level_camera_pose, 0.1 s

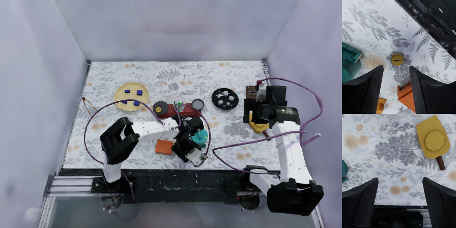R 345 775 420, 0 82 57, 100 0 -1, 71. L 46 920 312, 24 93 -29, -77 0 -63, 42. Camera 968, -2 87 50, 100 2 0
R586694355500582557600500499071 L512730328524593471423500437042

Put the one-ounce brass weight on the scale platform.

R586694355500582557600500500070 L511730328523593471423500436042
